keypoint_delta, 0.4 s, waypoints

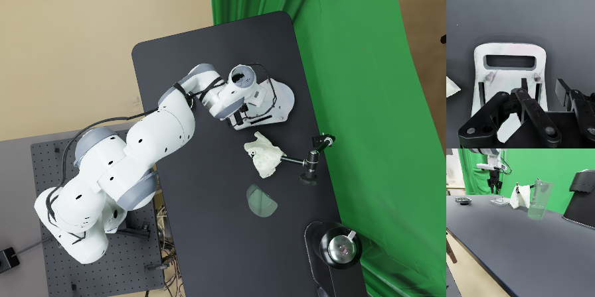R 54 1292 250, -1 100 0, -35 0 94, 41. Camera 1379, 0 100 4, 100 0 0

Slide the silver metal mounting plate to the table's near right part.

R502550501501501501502501502
